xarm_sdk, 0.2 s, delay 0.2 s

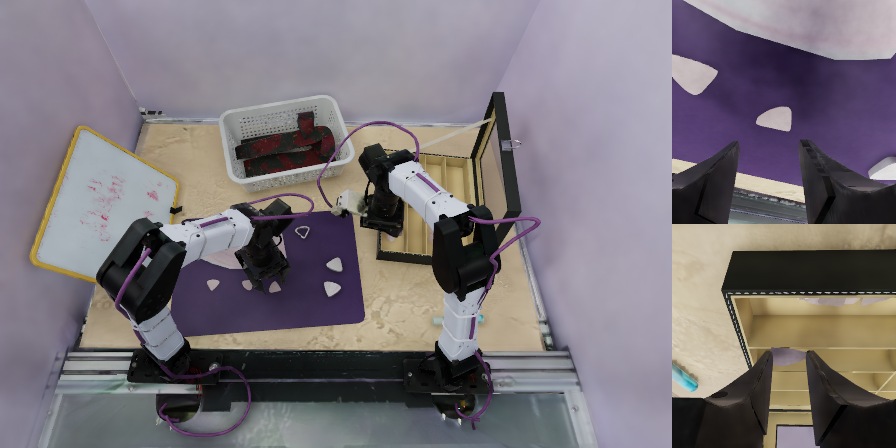R 340 -185 91, -1 -1 -100, 100 -7 -1, 26. L 204 110 34, 0 0 -100, 58 -81 0, 44. Camera -158 -18 990, 49 -2 -87, 3 -100 4
right.set_servo_cartesian([339.6, -185.3, 91.1, -179.4, 0.7, 85.8])
right.set_gripper_position(246)
left.set_servo_cartesian([204.1, 109.7, 34.4, -180.0, 0.3, 35.4])
left.set_gripper_position(418)

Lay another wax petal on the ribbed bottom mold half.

right.set_servo_cartesian([337.8, -186.4, 59.8, -179.2, 0.9, 85.7])
right.set_gripper_position(187)
left.set_servo_cartesian([204.2, 109.2, 20.4, -180.3, 0.6, 34.9])
left.set_gripper_position(421)
